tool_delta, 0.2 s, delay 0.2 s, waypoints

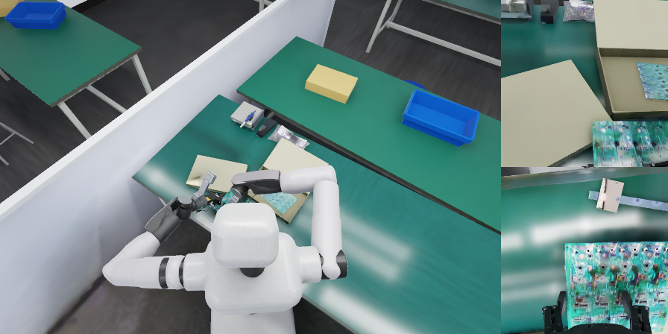R -52 1196 496, -6 100 5, -76 -7 65, 70. L -142 1207 577, 52 67 52, 77 -10 -63, 0. Camera 1256, 0 85 53, 100 0 0

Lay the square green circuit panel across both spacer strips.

R522516501499499499500 L489492482499501500500
